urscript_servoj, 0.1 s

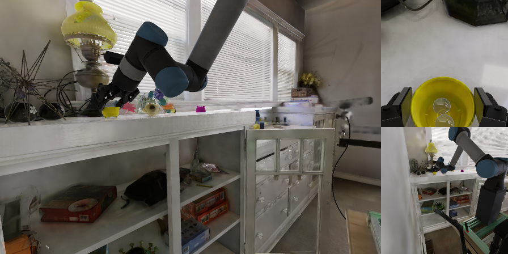R joints -173 -38 93 -196 -94 3, 796 215 432, 78 3 -63, 4 -100 0, 56. Camera 193 554 421, 61 -79 -11, -79 -61 -2
servoj([-3.0207, -0.6564, 1.6186, -3.4233, -1.6366, 0.0531])
rq_move(88)

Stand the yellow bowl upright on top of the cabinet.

servoj([-3.0225, -0.6473, 1.6166, -3.4292, -1.6354, 0.0516])
rq_move(14)
